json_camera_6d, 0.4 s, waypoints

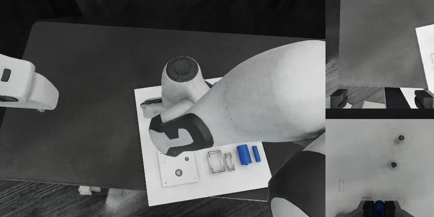R 41 14 800, 0 35 94, 99 -14 5, 12. L -298 -7 517, -1 34 94, 100 6 -1, 78. Camera 807, 0 -35 -94
{"right": {"position": [0.041, 0.014, 0.800], "rotation": [-0.153, -0.926, 0.345, 0.988, -0.144, 0.052], "gripper": 0.012}, "left": {"position": [-0.298, -0.007, 0.517], "rotation": [0.064, -0.938, 0.340, 0.998, 0.065, -0.009], "gripper": 0.078}}

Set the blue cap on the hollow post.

{"right": {"position": [0.031, 0.025, 0.800], "rotation": [-0.158, -0.925, 0.346, 0.987, -0.148, 0.053], "gripper": 0.000}, "left": {"position": [-0.297, -0.007, 0.517], "rotation": [0.064, -0.938, 0.340, 0.998, 0.065, -0.009], "gripper": 0.078}}
